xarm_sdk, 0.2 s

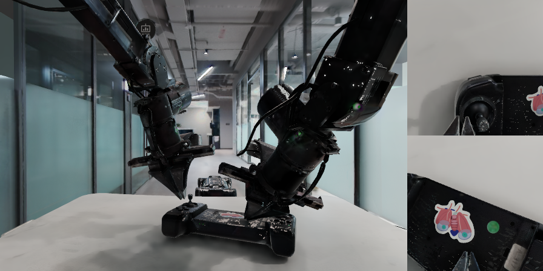R 410 -63 41, 58 35 -74, 11 -93 -36, 0. L 469 56 63, 25 -26 -93, -32 -93 17, 4. Camera -23 7 182, 100 1 -2, 1 -100 0
right.set_servo_cartesian([409.6, -63.3, 40.9, -154.1, -34.8, -9.0])
right.set_gripper_position(0)
left.set_servo_cartesian([469.3, 55.6, 62.7, 169.5, -18.4, -15.5])
left.set_gripper_position(42)

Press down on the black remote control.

right.set_servo_cartesian([413.4, -60.9, 48.5, -153.4, -35.6, -9.4])
left.set_servo_cartesian([458.9, 55.4, 76.3, 169.9, -18.5, -15.6])
left.set_gripper_position(0)
